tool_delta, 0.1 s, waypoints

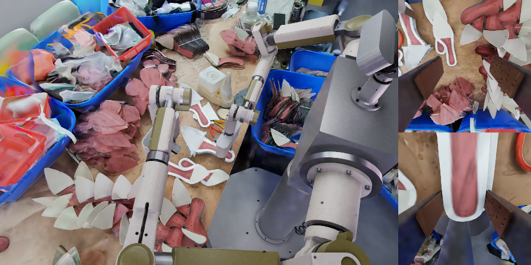R 114 1031 622, -1 100 3, 49 -3 87, 54. L -109 794 464, 0 100 0, -45 0 -89, 68. Camera 1073, 0 81 58, 100 0 0

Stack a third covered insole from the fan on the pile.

R501500501500500501471 L500500500500500500500
